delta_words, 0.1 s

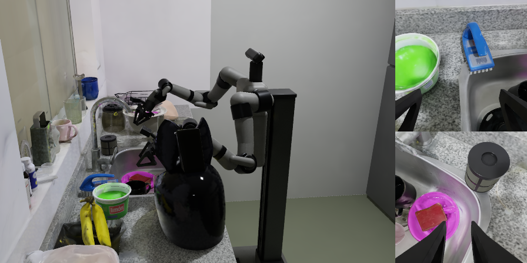R -321 659 1944, -58 73 -36, -55 -2 83, 27. L -231 650 1447, -83 55 -3, -3 0 100, 85. Base. Camera 821, 0 34 94, 100 0 0

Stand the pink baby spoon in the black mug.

R right 3 up 8 away 17 tipnear 2 cw 2 tipleft 1 open 2 L right 0 tipaway 0 open 1 B500500500
